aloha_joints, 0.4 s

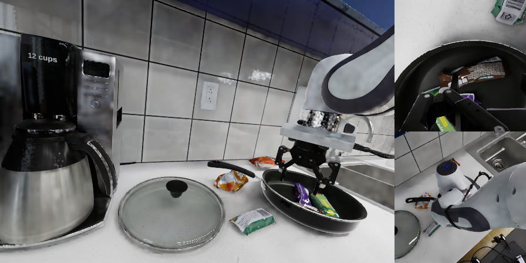R joints -5 10 7 -136 -2 146 65, 510 19 92, 1 0 -100, 90 44 1, 78. Camera 246 470 297, 90 -39 -20, -37 -92 14
[-0.089, 0.169, 0.125, -2.374, -0.036, 2.549, 1.141, 0.90]

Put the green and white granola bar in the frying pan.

[0.000, 0.141, 0.163, -2.370, -0.045, 2.503, 1.425, 0.90]
